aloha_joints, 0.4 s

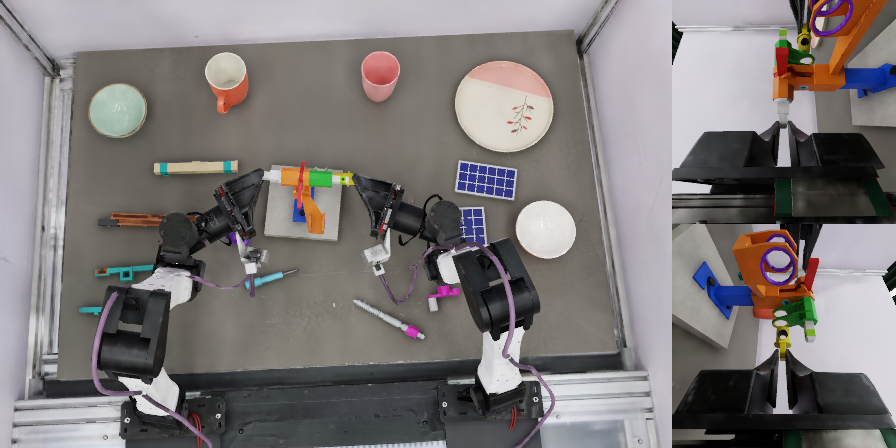R joints 16 117 40 78 -52 -90, 414 -70 136, 37 93 2, -1 -1 100, 9. L joints -11 105 38 70 52 89, 419 112 176, 46 -89 1, 1 -1 -100, 12. Camera -14 -11 1441, 26 -1 -97, -5 -100 0
[-0.188, 1.832, 0.658, 1.215, 0.908, 1.546, 0.14, 0.281, 2.036, 0.705, 1.357, -0.904, -1.578, 0.10]

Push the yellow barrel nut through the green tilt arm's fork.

[-0.188, 1.832, 0.658, 1.215, 0.908, 1.546, 0.00, 0.286, 2.058, 0.741, 1.335, -0.916, -1.597, 0.00]
